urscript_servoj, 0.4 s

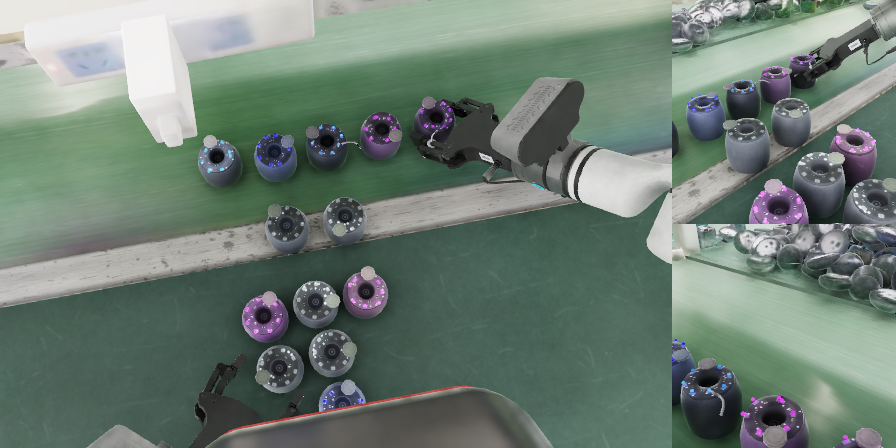R joints 30 92 -161 -46 -143 25 208, 446 -180 23, 63 50 -59, 62 -79 0, 52. L joints 37 -96 146 103 41 4 -44, 169 74 72, 60 -54 -59, -67 -74 -1, 64. Camera 118 8 783, 28 -5 -96, -18 -98 0
servoj([0.5266, 1.6016, -2.8066, -0.7961, -2.4974, 0.4301, 3.6221]) # right
rq_move(54) # right
servoj([0.6426, -1.6694, 2.5527, 1.7902, 0.7106, 0.0751, -0.7603]) # left
rq_move(5) # left

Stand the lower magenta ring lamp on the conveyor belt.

servoj([0.5262, 1.6015, -2.8059, -0.7990, -2.4975, 0.4290, 3.6201]) # right
rq_move(1) # right
servoj([0.6116, -1.7741, 2.5149, 1.6399, 0.7176, 0.1353, -0.7376]) # left
rq_move(1) # left
